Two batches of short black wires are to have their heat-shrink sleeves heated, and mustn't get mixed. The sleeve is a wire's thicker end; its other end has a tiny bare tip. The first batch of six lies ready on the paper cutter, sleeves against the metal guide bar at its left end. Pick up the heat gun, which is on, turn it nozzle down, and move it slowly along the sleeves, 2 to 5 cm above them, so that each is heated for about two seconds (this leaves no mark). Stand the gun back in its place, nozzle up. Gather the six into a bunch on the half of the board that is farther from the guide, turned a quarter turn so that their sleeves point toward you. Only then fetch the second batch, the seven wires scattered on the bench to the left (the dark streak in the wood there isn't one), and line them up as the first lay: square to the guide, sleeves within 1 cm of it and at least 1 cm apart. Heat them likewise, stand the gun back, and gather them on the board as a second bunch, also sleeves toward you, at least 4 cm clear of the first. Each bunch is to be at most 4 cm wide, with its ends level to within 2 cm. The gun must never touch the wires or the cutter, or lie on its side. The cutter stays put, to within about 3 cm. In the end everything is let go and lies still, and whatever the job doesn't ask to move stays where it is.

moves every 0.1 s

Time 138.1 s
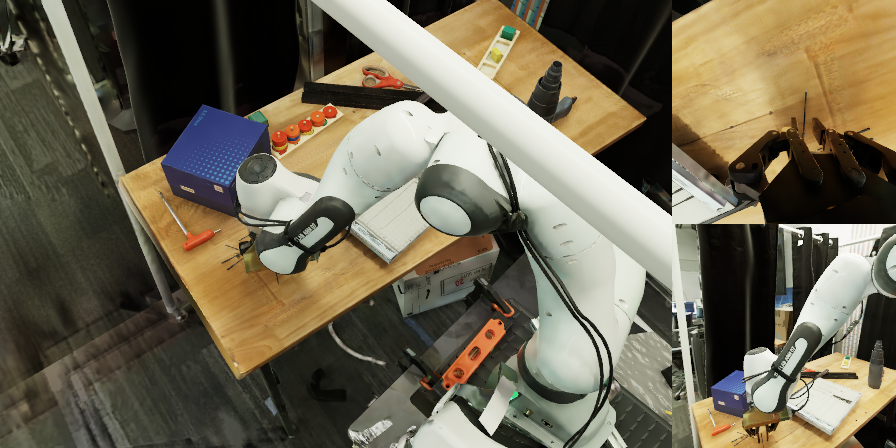C557 R463804421500600500402500479022e543663381

R501498500
R501498500
R502498499
R502498499
R502498499
R502498499
R502498499
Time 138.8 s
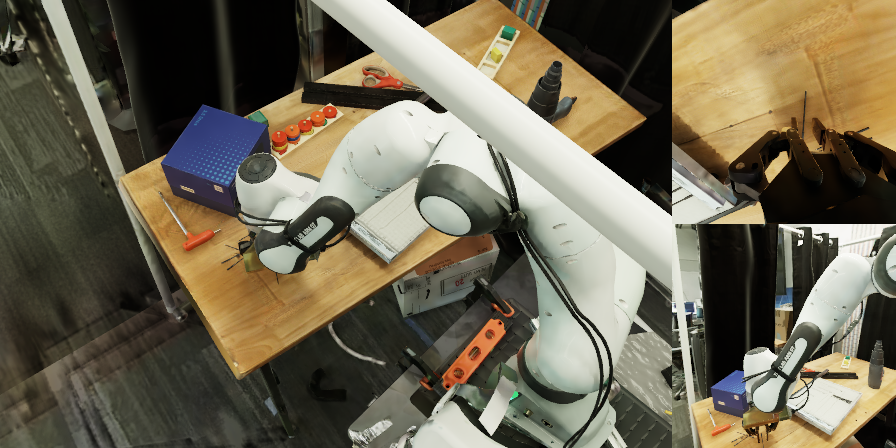C557 R462804421500600500402500478022e543663381

R502498499
R502498499
R502498499
R502498499
R502498499
R502499499
R502500499
R502500499
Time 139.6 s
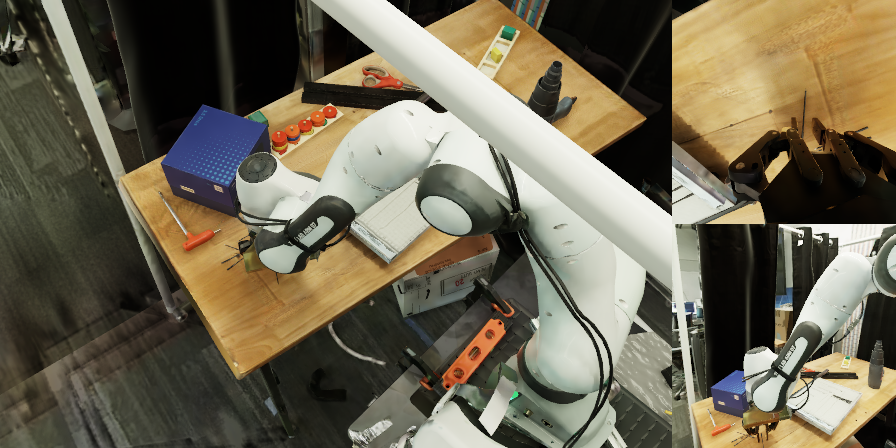C557 R462804421500600500403500478022e543663381

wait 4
R499502501
R497504501
R497506502
R496507502
R496508502
R496509502
R496510502
R496511502
R496512502
R495512502
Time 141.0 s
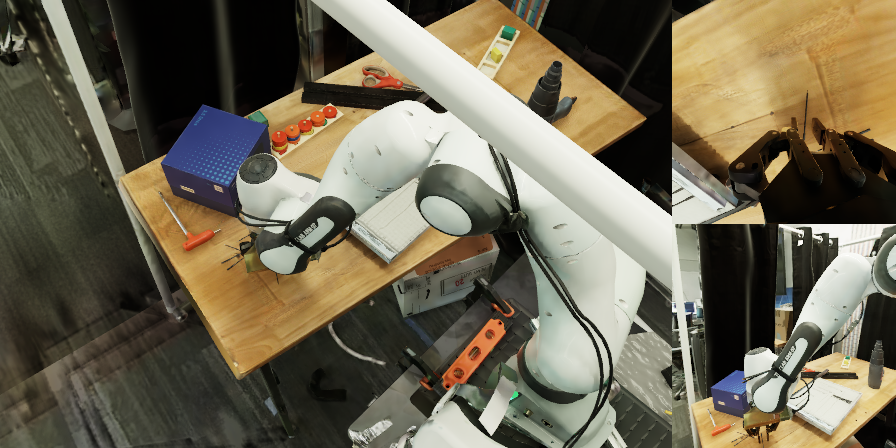C557 R463804420500600500403500478022e543663381

R495512503
R494511503
R494511503
R493511504
R493512504
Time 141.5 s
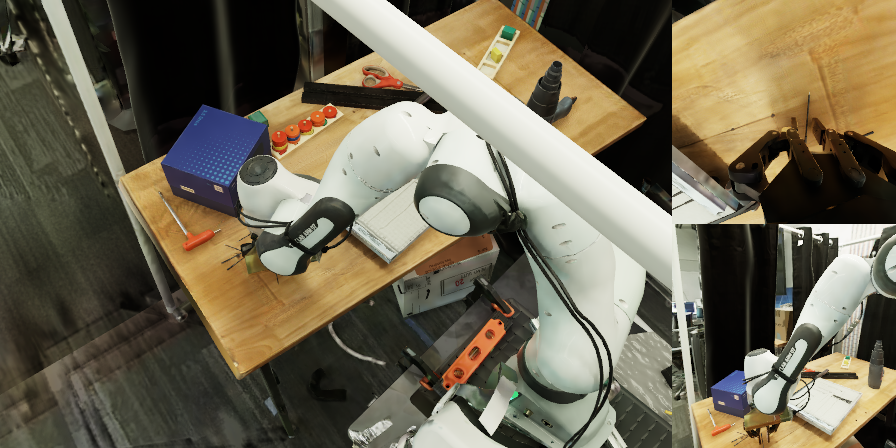C557 R464805420501600500403501478022e543664381

R493512504
R492512504
R492512505
R491511505
R491510505
R491510505
R491511505
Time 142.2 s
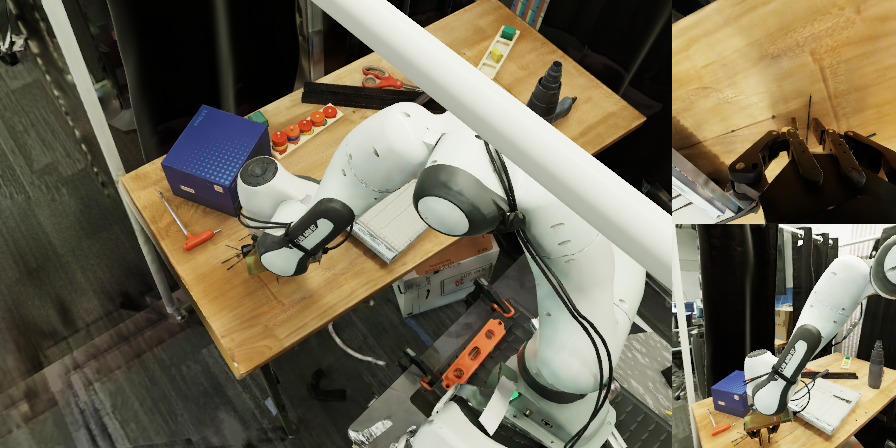C557 R464806420501600500403501478022e543664381

R491510505
R492510505
R494510504
R497510502
R500500500
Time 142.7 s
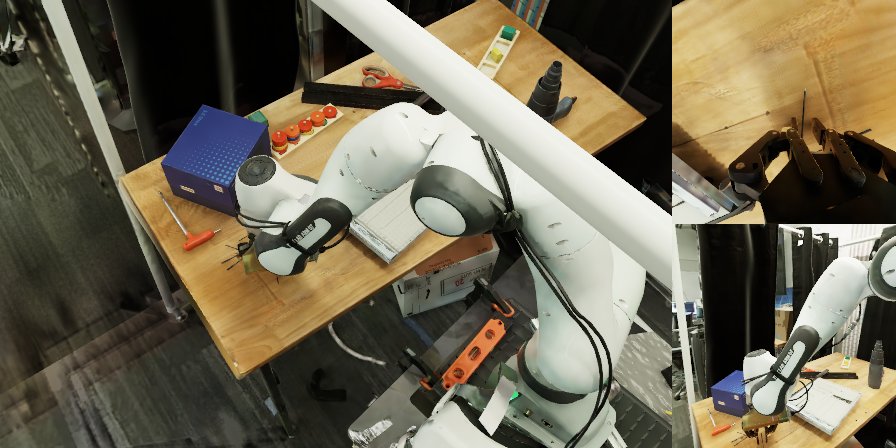C557 R462806421499600500402499478022e542665382

R500500500
hold
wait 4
R501500499500500500478
R501500499500500500478
R502500499500500500481
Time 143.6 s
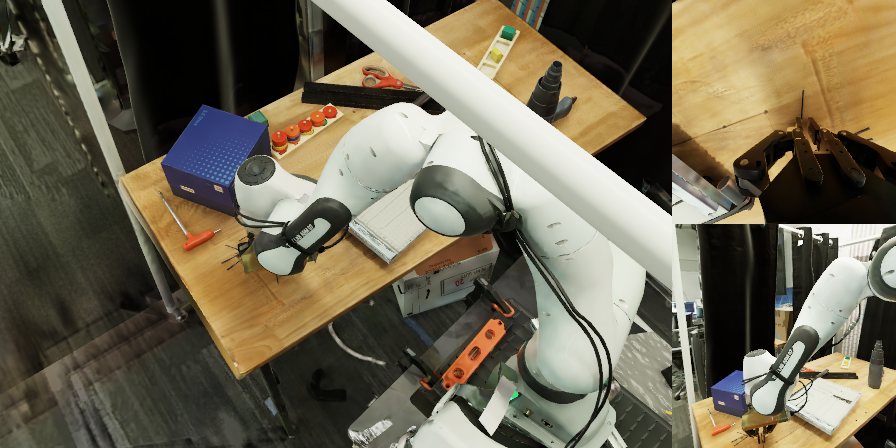C557 R461806421499600501403499478005e542665382

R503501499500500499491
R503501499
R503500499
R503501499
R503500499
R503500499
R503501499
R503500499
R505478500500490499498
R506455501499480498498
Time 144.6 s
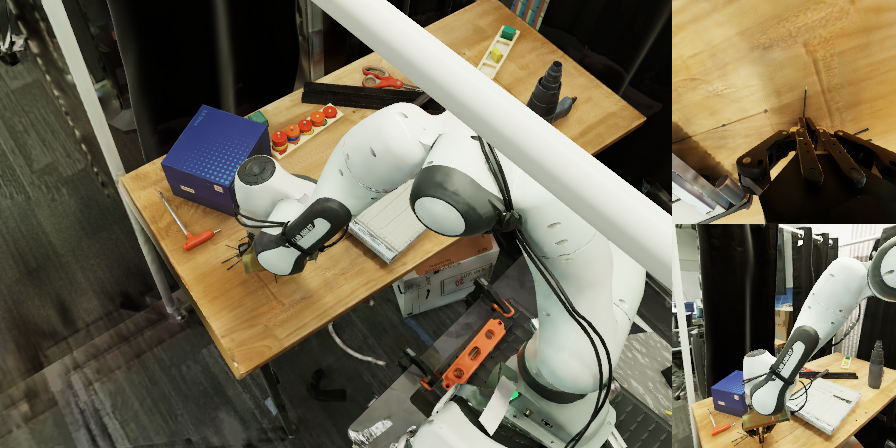C557 R461806421499600500404499473002e543664382

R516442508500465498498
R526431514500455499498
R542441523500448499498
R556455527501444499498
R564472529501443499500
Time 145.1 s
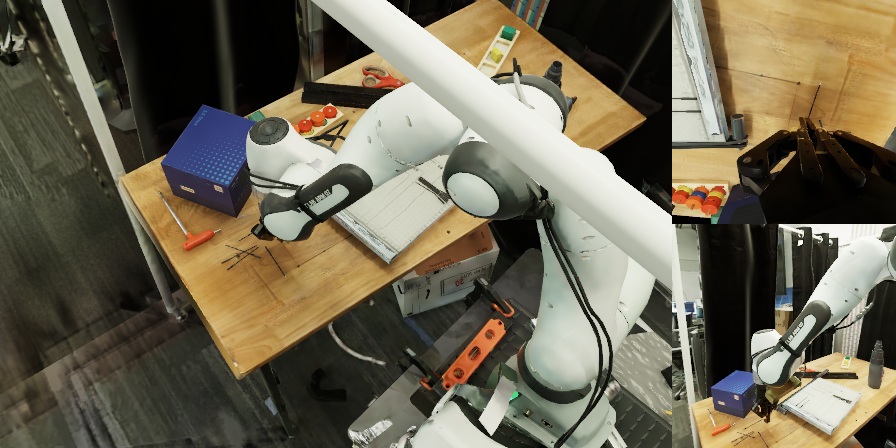C557 R466791429499600499429498429000e552657383

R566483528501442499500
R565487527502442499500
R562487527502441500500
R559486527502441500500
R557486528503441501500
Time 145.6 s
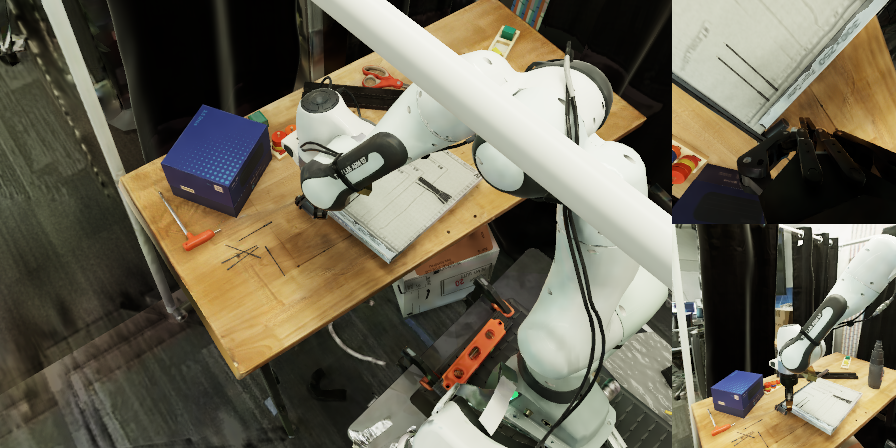C557 R490790444500600497503497400000e565653387

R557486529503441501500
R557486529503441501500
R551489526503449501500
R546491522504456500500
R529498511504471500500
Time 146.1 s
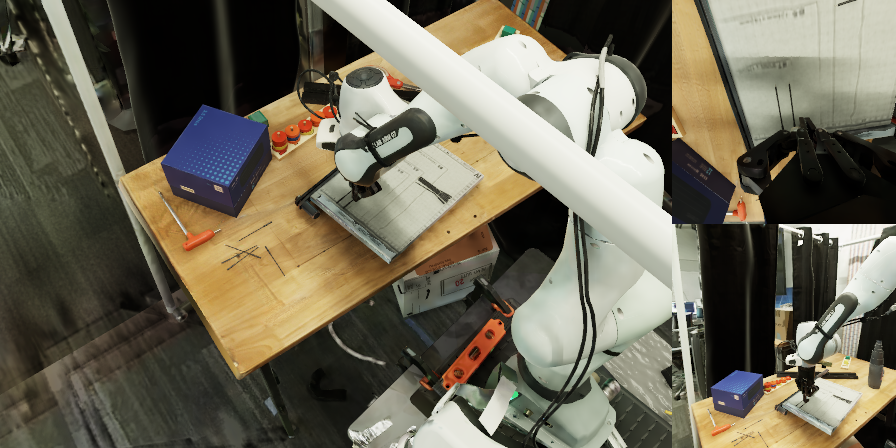C557 R509790456499600497562498421000e572652390

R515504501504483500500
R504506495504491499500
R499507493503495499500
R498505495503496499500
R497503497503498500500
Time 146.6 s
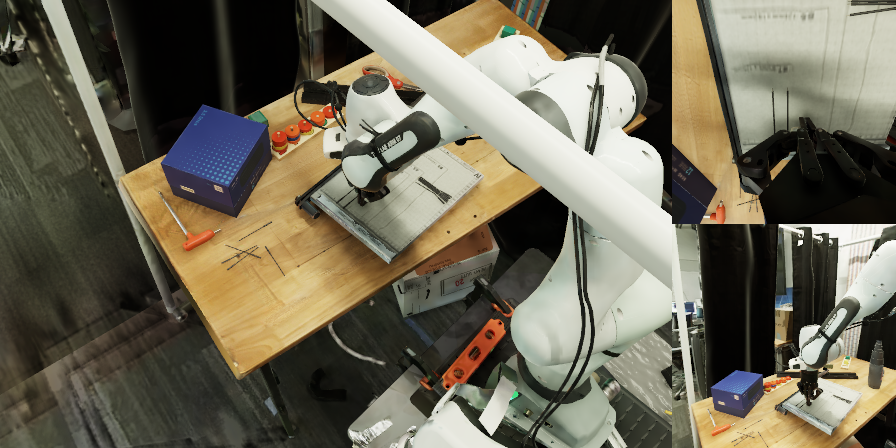C557 R511794454500600497569498428000e573653392

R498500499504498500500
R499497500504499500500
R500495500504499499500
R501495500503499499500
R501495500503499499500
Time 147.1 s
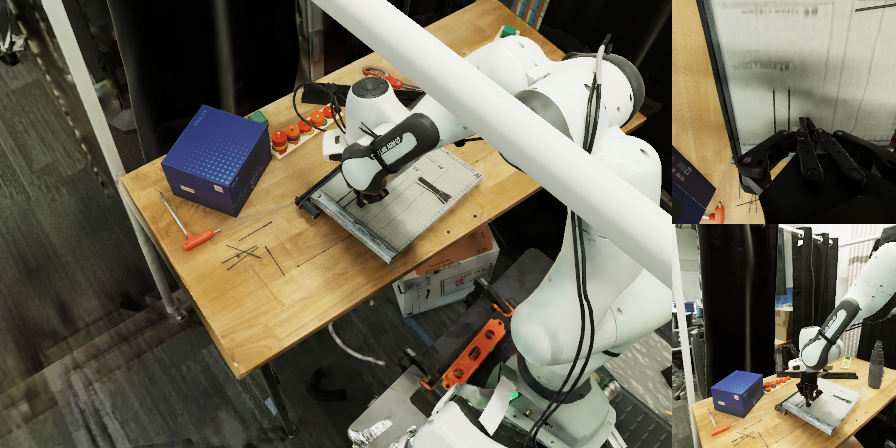C557 R510795454499600497570498428000e573653393

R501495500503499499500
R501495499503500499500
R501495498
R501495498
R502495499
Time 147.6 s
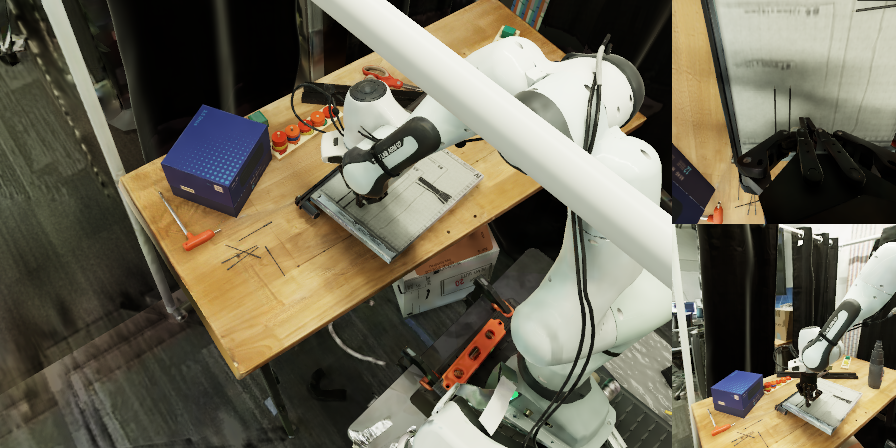C557 R510795454500600499570500429000e572653392

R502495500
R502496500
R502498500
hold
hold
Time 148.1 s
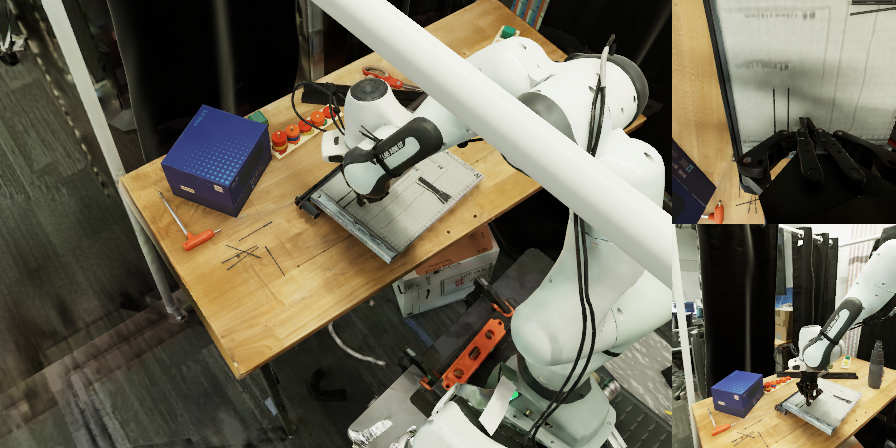C557 R510794454500600500570500429000e573652390

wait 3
R488485493500511500500
R476468485500522500500
R458468474499536500500
R445473463499546500500
R437484457498552501522
